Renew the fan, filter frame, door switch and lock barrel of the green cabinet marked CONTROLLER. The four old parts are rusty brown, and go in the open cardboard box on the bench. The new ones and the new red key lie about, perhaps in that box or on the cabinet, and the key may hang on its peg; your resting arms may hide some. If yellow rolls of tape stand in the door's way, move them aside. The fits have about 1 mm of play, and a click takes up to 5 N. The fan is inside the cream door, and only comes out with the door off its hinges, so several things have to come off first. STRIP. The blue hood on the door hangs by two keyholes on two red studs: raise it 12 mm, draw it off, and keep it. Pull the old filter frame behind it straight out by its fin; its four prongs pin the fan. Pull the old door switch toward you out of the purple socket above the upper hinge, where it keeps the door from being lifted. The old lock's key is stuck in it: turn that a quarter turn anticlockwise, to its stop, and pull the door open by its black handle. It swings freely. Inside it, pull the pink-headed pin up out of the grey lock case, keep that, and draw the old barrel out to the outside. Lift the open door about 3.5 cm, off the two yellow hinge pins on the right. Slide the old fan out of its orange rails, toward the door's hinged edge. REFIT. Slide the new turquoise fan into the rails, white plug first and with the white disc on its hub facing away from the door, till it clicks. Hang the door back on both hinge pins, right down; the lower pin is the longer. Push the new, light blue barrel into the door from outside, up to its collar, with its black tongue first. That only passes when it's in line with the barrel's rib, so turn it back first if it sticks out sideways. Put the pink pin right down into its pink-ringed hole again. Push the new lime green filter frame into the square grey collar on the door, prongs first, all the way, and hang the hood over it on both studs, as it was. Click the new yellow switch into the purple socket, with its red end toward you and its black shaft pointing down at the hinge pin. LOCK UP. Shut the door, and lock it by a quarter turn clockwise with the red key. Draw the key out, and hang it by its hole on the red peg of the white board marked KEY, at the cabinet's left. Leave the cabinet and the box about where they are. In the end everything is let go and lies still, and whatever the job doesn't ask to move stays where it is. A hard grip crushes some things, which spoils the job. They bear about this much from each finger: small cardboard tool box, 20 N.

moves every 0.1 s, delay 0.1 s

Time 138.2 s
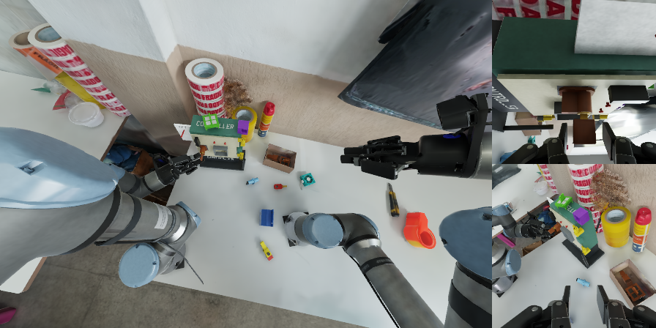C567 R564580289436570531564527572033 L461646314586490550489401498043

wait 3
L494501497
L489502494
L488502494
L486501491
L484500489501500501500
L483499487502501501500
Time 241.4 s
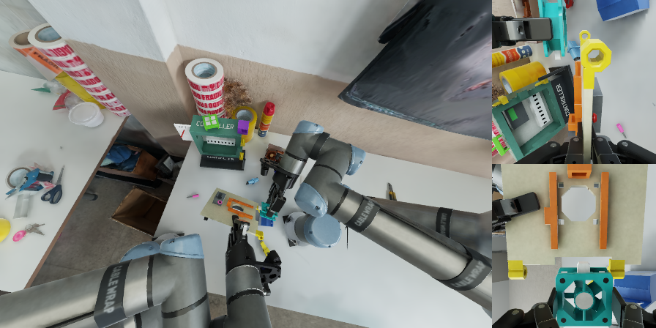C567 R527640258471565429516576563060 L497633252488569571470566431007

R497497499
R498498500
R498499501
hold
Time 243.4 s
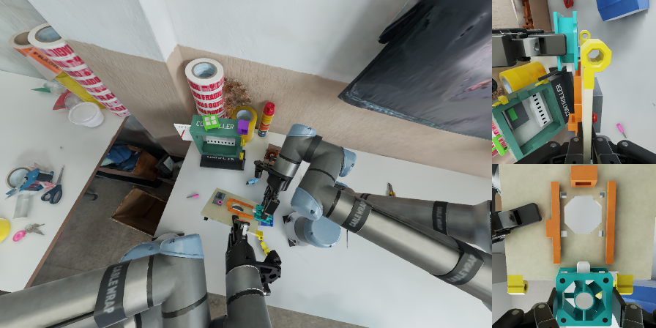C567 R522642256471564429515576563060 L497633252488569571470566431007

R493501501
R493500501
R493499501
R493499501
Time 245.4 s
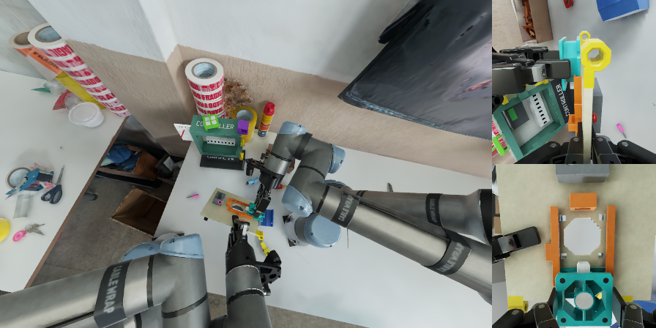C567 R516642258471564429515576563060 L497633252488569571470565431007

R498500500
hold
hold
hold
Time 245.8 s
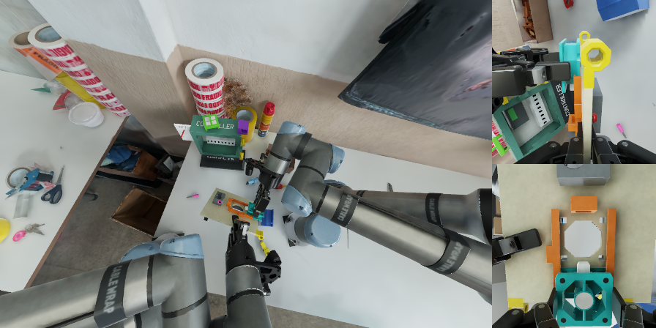C567 R515642258471564429514576563060 L497633252488569571470565431007

hold
hold
R500500499500500500514
R500500499500500500513
R500500499500500500513
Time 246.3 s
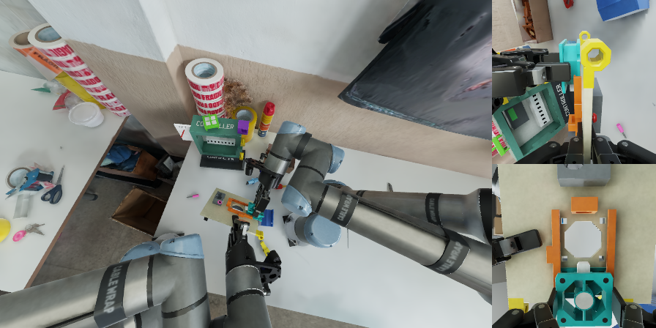C567 R515642258471564429514576563060 L497633252488569571470565431007

R501500500500500500513
R501500500500500500513
hold
hold
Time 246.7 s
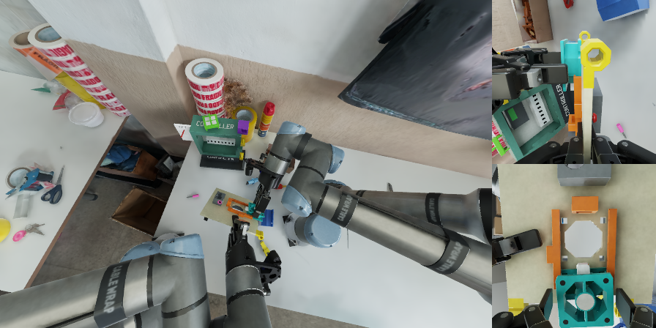C567 R515642258471564429514577563073 L497633252488569571470565431007

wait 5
R505500499
R510500498
R515500496
R519500495501500499500
R520500495
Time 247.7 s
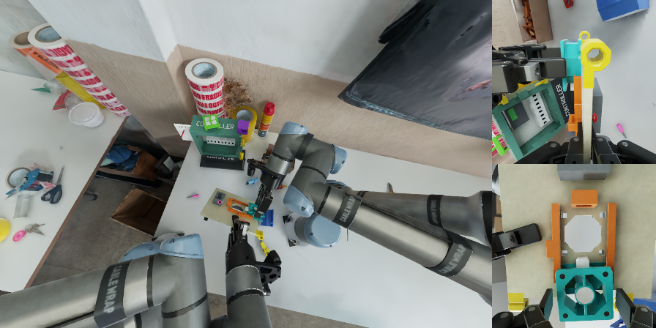C567 R518642257471564429514576563073 L497633252488569571470565431007

R521500495
R522500495
R518500496
R515500496
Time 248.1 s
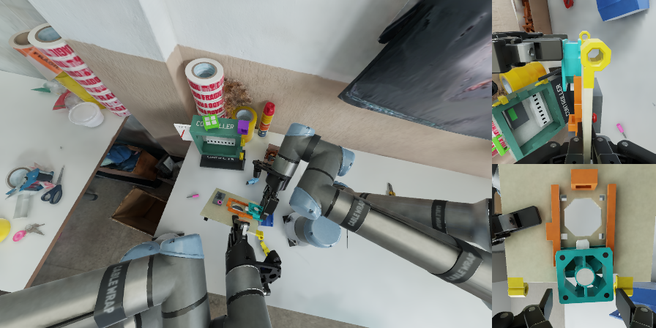C567 R523642256471565429515576563073 L497633252488569571470565431007

R513500496
R510500497500500500460
R507500498500500500460
R504500499500500500460
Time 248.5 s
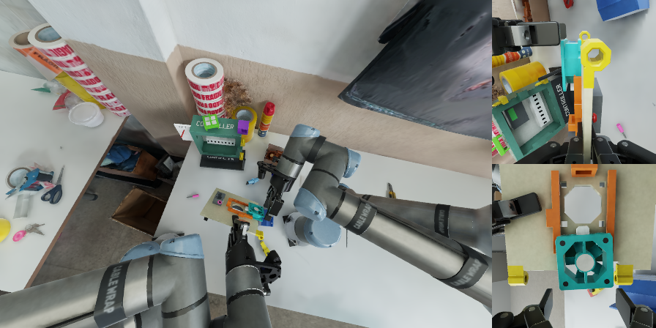C567 R526642255471565429515576564073 L497633252488569571470566431007

hold
R501500500500500500460
R500500500500500500460
R500500500500500500472
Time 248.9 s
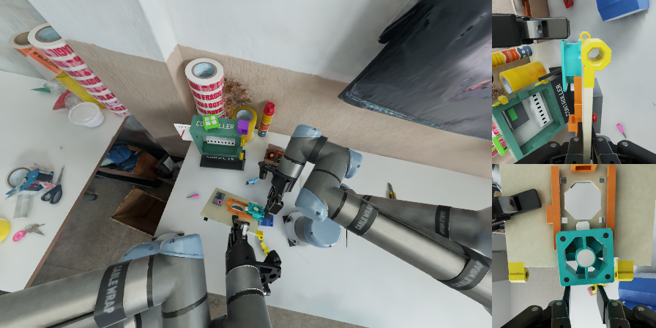C567 R526642255471565429515576564033 L497633252488569571470566431007

R500500500500500500472
R500500500500500500477
R500500500500500500489
hold
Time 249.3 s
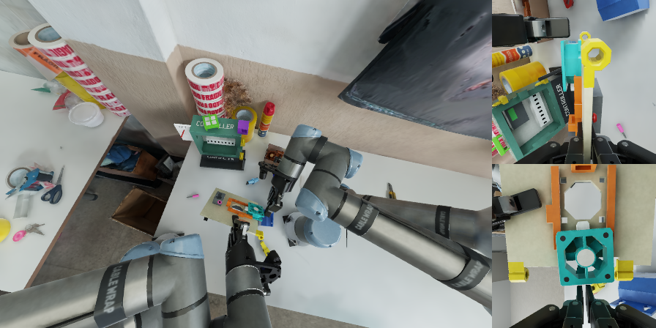C567 R526642255471565429515576564005 L497633252488569571470566431007

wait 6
R497500501
R494499502
R489499504
R484498505
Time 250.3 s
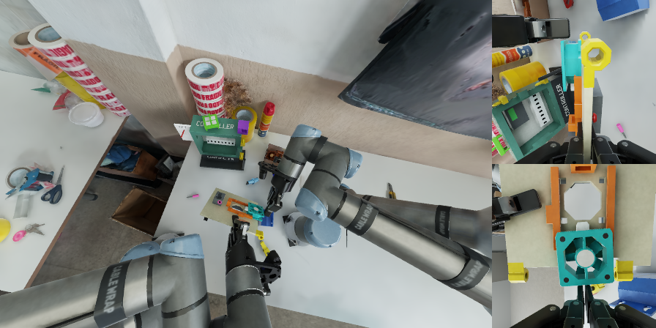C567 R525642256471565429515576564005 L497633252488569571470566431007

R484498505
R483497506
R483497506
R483497506
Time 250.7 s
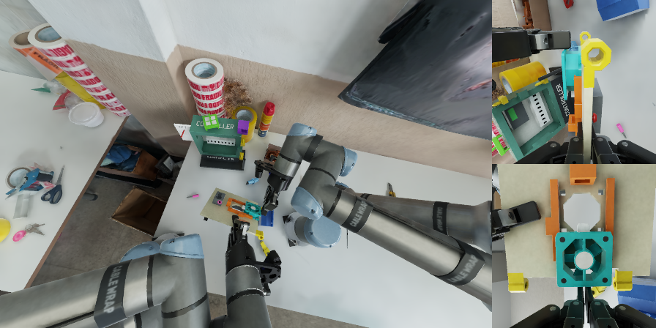C567 R522642257471565429515576564005 L497633252488569571470566431007

R485498505
R485498505
R486498504
R486498504
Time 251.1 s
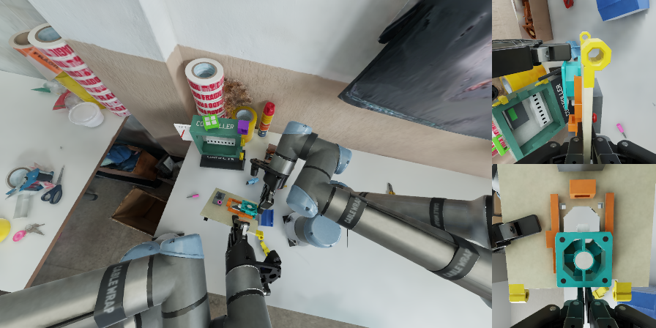C567 R519642258471565429515576564005 L497633252488569571470565431007

R487498504
R489498503
R490498503
R491498503
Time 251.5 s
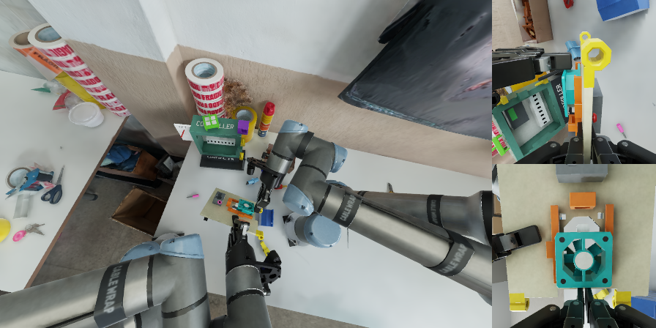C567 R516641258471565429515576564005 L497633252488569571470565431007

R491498503
R491498503
R492498503
R493498502
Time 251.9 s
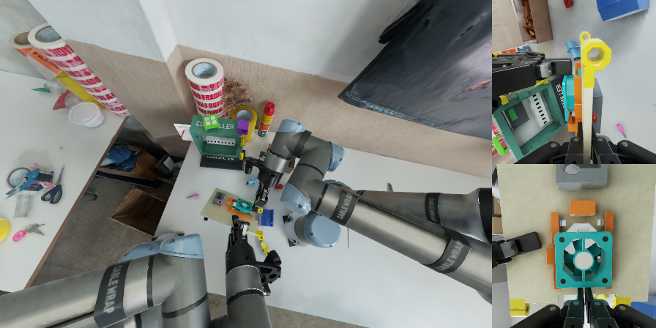C567 R514641259471565429515576564005 L497633252488569571470565431007

R494498502
R494498502
R494498502
R494498502
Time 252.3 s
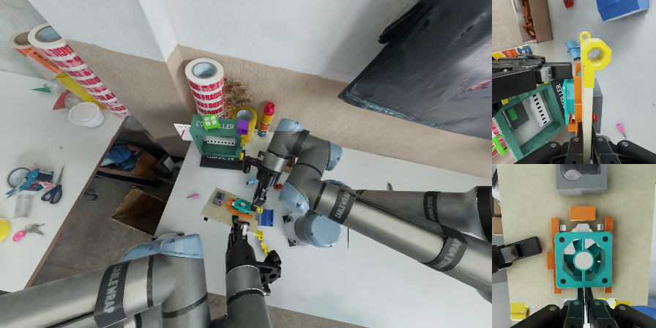C567 R513641259471565429515576564005 L497633252488569571470565431007

R494498502
R495498501
R495498501
R495499501
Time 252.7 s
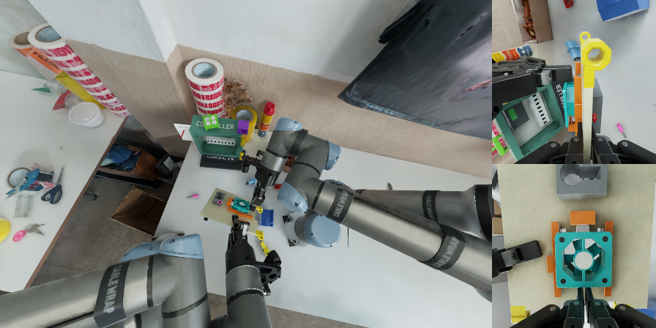C567 R512641260471565429515576564005 L497633252488569571470565431007

R495499501
R495499501
R495498502
R495498502
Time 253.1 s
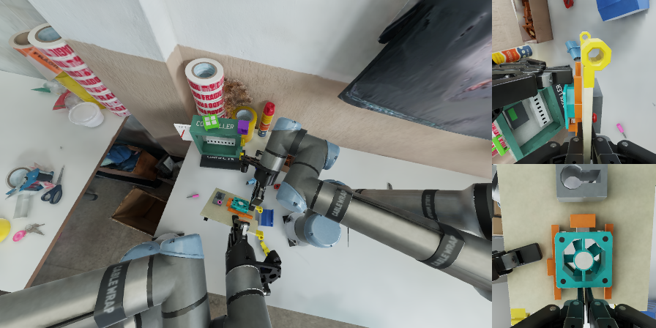C567 R511641260471565429515576564005 L497633252488569571470565431007

R495498502
R496499501
R497499501
R498499500
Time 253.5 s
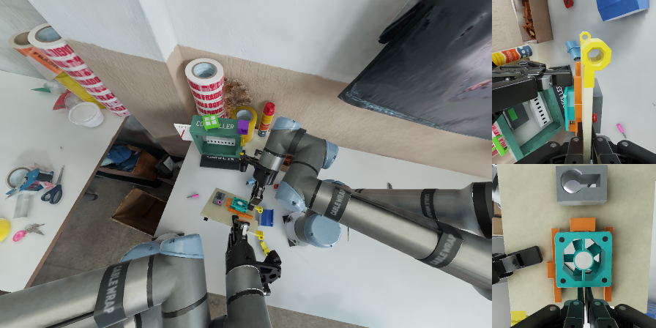C567 R511641260471565429515576564005 L497633252488569571470565431007

R498499500
R499499500
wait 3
R502495504
R505492507
R507491509
R510489511
R512489513500500501494
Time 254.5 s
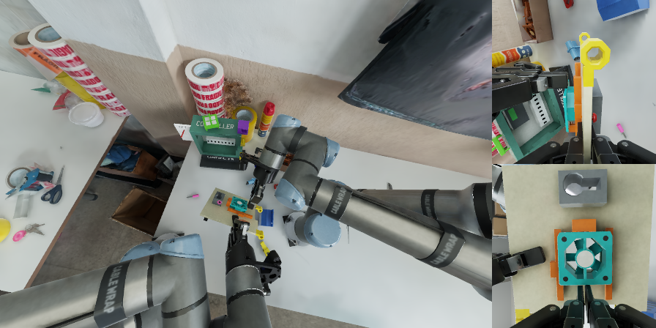C567 R511639262471565429515576563005 L497633252488569571470566431007

R511490511501500501514
R509492509
R506495505
R504498503
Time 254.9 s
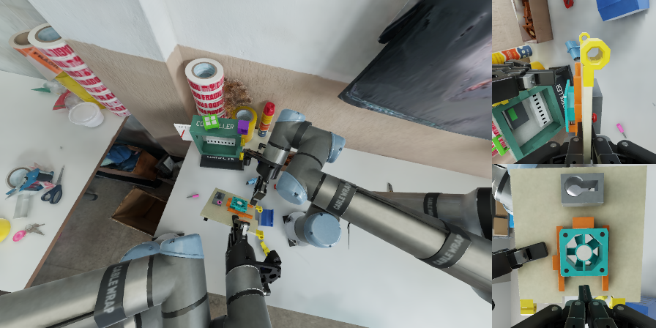C567 R513636264470565430514576564008 L497633252488569571470565431007

R503499501500500500496
R502500501500500499486
R502500500500500499486
R502501500500500499486
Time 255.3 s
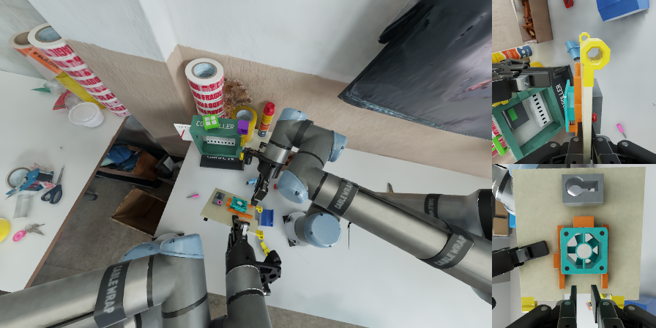C567 R514636265471565430514576564012 L497633252488569571470565431007

R501501500500500500494
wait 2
R500504503501500502500
R501512511505498506494
R503525523511496511514
